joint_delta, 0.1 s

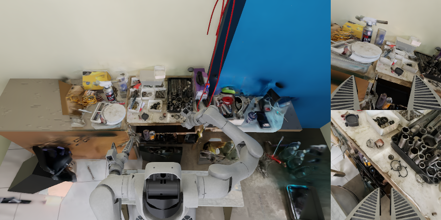R joints -6 -56 -46 -120 78 -79 -15, 518 -138 92, 36 25 -90, 73 -67 11, 20. L joints 126 -18 -9 -163 -16 24 -14, 332 264 186, 92 0 -39, 13 -94 30, 119. Camera -146 -9 1354, 52 0 -85, 0 -100 0

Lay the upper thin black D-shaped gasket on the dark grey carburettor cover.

R620553390590376496659494
